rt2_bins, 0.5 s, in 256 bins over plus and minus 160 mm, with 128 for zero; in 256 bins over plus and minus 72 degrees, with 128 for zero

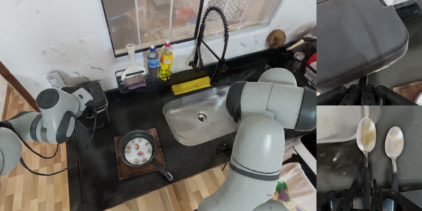R 292 -834 31, 0 -21 -98, 0 -98 21, 29. L 612 99 202, 40 -13 -91, -32 -95 0, 1. Camera 43 -66 955, 55 -19 -81, -33 -94 0

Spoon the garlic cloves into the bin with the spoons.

0 128 129 128 128 128 128 255 151 130 184 124 116 128 254
